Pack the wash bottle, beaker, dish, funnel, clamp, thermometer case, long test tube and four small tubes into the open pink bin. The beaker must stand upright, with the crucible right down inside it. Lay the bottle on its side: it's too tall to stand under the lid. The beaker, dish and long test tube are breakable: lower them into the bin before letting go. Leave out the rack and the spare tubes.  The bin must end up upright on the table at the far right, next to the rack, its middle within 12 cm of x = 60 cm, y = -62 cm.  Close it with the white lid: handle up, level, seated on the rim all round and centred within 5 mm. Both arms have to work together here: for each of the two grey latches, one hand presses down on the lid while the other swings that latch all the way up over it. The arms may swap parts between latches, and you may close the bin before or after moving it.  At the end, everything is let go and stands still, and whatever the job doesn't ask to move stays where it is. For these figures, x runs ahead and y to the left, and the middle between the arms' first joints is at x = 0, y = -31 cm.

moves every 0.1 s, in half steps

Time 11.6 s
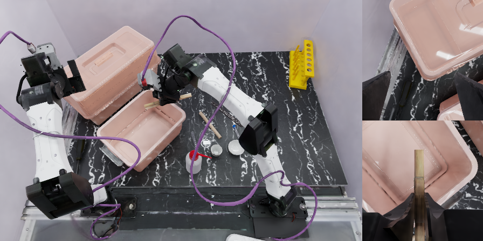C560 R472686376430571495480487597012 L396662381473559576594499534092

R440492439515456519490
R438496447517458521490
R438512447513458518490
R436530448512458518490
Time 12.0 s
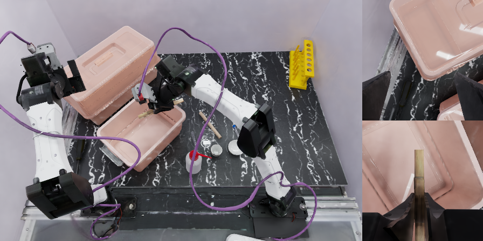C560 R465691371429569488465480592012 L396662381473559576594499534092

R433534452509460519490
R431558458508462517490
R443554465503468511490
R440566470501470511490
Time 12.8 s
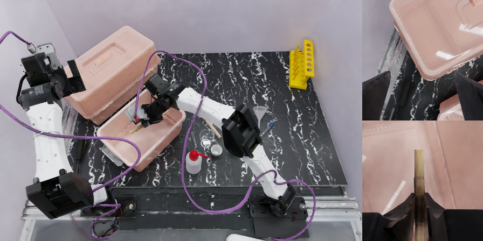C560 R453711368430566475447473580012 L396662381473559576594499534092

R430542490499476512490
R440538485495476509490
R462526473493480504490
R474526468491484504490
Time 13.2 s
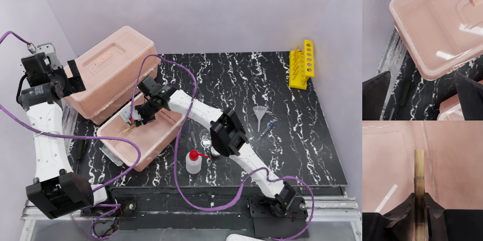C560 R445718371429564473443469576012 L396662381473559576594499534092

R486528461489486501490
R486528463491486502490
R486528463491488502490
R485536465489488501490
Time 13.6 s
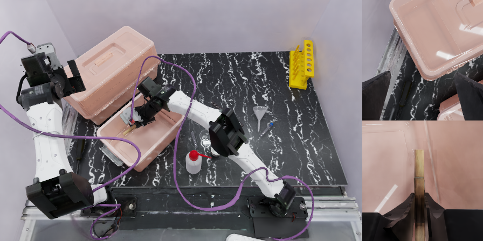C560 R444720371429564471442469575012 L396662381473559576594499534092

R488536463489490501490
R487534465491490502490
R487534465491490502490
R486526467493490502490
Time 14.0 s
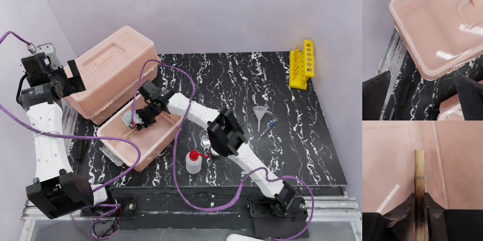C560 R445724371429564471441470575012 L396662381473559576594499534092

R484524468493490504490
R486524467491490502490
R487520465491490502490
R487516465491490502490
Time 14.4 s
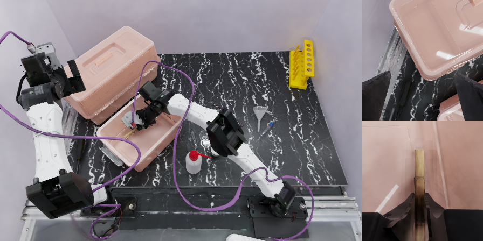C560 R444725371429564471441469575012 L396662381473559576594499534092

R487512465491492502490
R489512466491492502490
R489512466491492502490
R490510468491492502490
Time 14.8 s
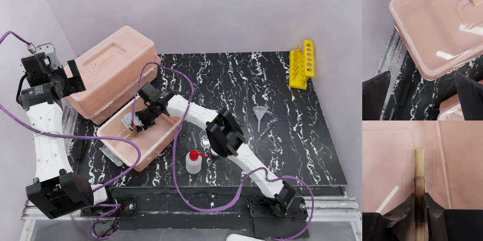C560 R443726369429563468440470574012 L396662381473559576594499534092

R492506477494494500490
R499506489
R502504501
R503498505
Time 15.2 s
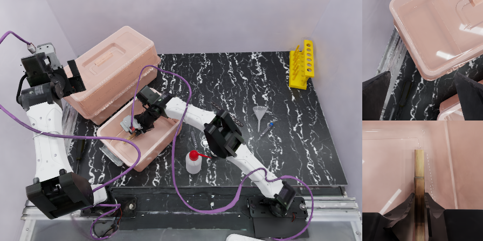C560 R443728366430563465438472573012 L396662381473559576594499534092

R503492505
R502490507
R502490507
R501490504
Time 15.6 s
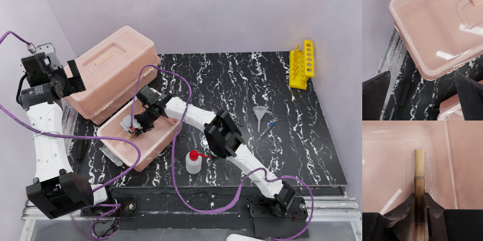C560 R443727366430563465438472573012 L396662381473559576594499534092

R499494502
hold
hold
R499498502502500501514
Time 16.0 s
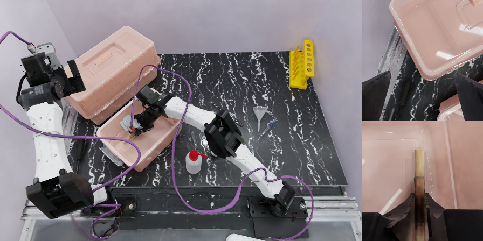C560 R443727366430563465438472573012 L396662381473559576594499534092

R499498502502500501513
R499498502502500501512
hold
hold
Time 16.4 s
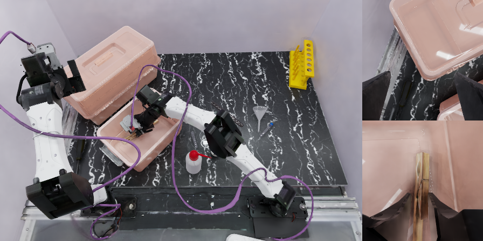C560 R443727366430563465438472573024 L396662381473559576594499534092

hold
hold
R510472503500504500500
R521446506502508501500
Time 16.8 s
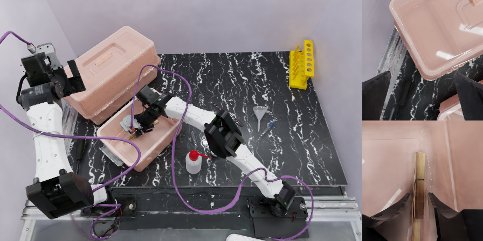C560 R443727365431563465438472573024 L396662381473559576594499534092

R545414496502512499500
R568382488502516499500
R582346498504522499500
R557368512508520502500
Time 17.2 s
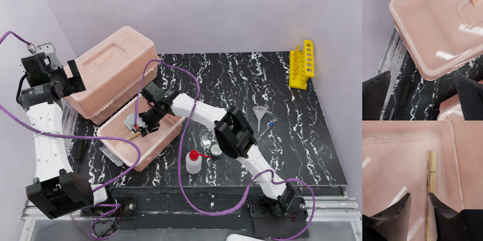C560 R451713362430564467440473575024 L396662381473559576594499534092

R565378521505524497500
R583406524496530486500
R606410524488538476500
R621400534486546475500
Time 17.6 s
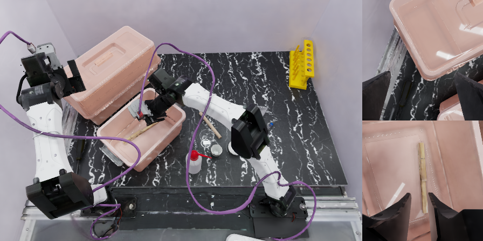C560 R460698365429566475448474582024 L396662381473559576594499534092

R625382542488550478500
R617396548489552480500
R609422550487552480500
R585460537485542481500
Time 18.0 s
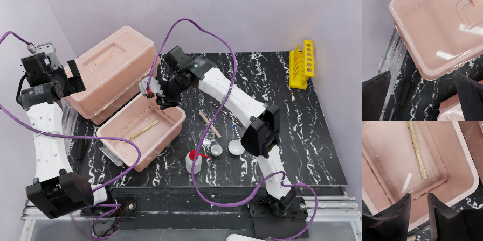C560 R474683374429570489466480592024 L396662381473559576594499534092

R583486538483544479500
R583500544481546480500
R571508541484540483500
R576516547486544484500
